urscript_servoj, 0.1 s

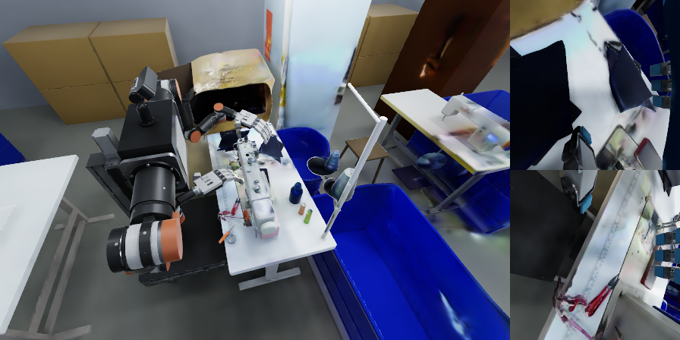R joints 84 -104 7 70 -101 -59 -87, 199 5 47, 9 4 -99, -99 15 -9, 141, tips -102 -34 150, -164 -201 127, -134 -218 125, -105 -236 123. L joints -91 -91 -125 104 -78 -79 -100, 472 343 91, 3 8 -100, 98 -18 1, 141, tips -104 36 147, -156 203 128, -125 218 129, -93 232 128. Camera 230 -777 1038, 16 65 -74, 97 -24 0
servoj([1.4688, -1.8171, 0.1191, 1.2249, -1.7699, -1.0372, -1.5213]) # right
rq_move(1) # right
set_thumb([-0.102, -0.034, 0.150]) # right
set_index([-0.164, -0.201, 0.127]) # right
set_middle([-0.134, -0.218, 0.125]) # right
set_ring([-0.105, -0.236, 0.123]) # right
servoj([-1.5932, -1.5800, -2.1885, 1.8075, -1.3562, -1.3705, -1.7390]) # left
rq_move(6) # left
set_thumb([-0.104, 0.036, 0.147]) # left
set_index([-0.156, 0.203, 0.128]) # left
set_middle([-0.125, 0.218, 0.129]) # left
set_ring([-0.093, 0.232, 0.128]) # left

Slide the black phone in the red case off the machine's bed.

servoj([1.4964, -1.8078, 0.0796, 1.2328, -1.7257, -1.0701, -1.5293]) # right
set_middle([-0.135, -0.219, 0.125]) # right
set_ring([-0.105, -0.237, 0.123]) # right
servoj([-1.5607, -1.5910, -2.1947, 1.8238, -1.4057, -1.3933, -1.7446]) # left
rq_move(5) # left
set_ring([-0.093, 0.231, 0.128]) # left
